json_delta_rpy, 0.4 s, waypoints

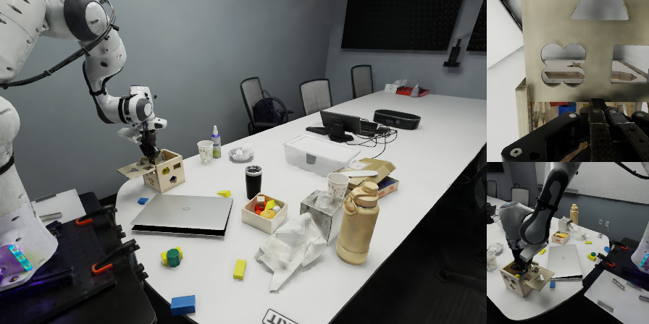R 457 415 127, -2 0 -100, -22 98 1, 0. Camera 128 -653 639, 56 70 -44, 77 -63 -1

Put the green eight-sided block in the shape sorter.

{"arm": {"position": {"x": 5.7, "y": -1.0, "z": 43.0}, "rotation": {"roll": -0.3, "pitch": -0.9, "yaw": -0.3}, "grip": 0.01}}
